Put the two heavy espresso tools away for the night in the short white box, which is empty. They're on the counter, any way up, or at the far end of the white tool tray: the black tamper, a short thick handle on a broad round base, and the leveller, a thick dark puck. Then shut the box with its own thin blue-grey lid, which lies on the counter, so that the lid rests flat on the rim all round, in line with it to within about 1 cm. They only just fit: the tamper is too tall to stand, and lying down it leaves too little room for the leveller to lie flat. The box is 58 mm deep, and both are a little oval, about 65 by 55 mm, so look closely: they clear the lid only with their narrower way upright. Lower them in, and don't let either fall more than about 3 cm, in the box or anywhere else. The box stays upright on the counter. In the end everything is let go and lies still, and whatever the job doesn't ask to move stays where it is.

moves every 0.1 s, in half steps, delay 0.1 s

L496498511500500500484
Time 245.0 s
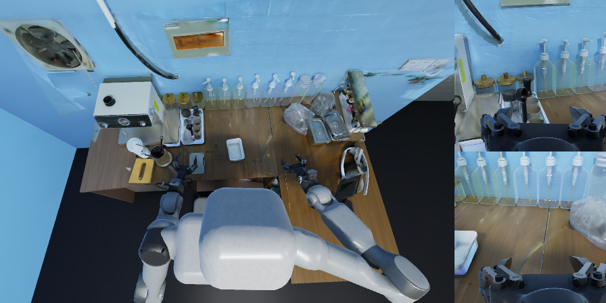C570 R584768344479558579597501525090e634684208 L447766347515525596599502484090e423747189

L490496522500500500484
L480494546500500500488
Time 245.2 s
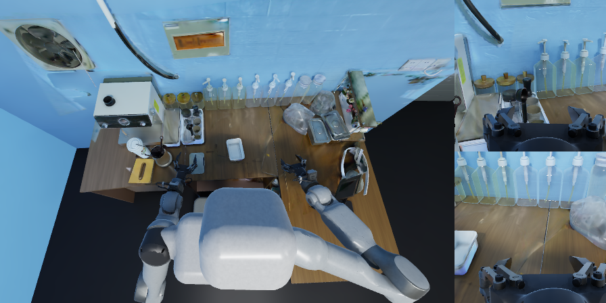C570 R584768344479558579597501525090e634684208 L447765349515525596599502484076e422748191

L475496563e463528567
L467496587e458536593
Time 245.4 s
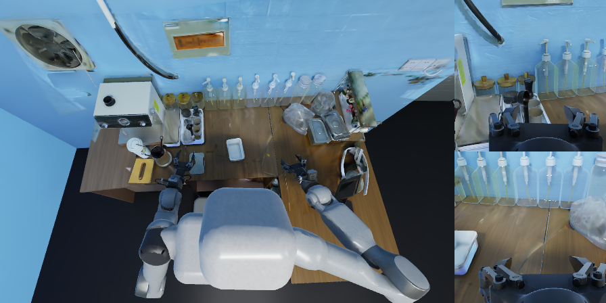C570 R584768344479558579597501525090e634684208 L445765353515525596599501484074e421750195

L465500600496500503500
L464504608492500501500
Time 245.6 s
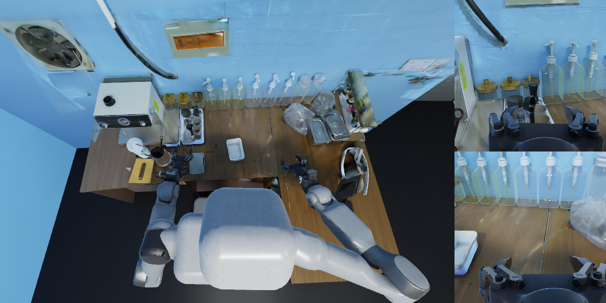C570 R584768344479558579597501525090e634684208 L440765365515527595599502484074e416755208

L467506612490498502500
L469516611486498500500
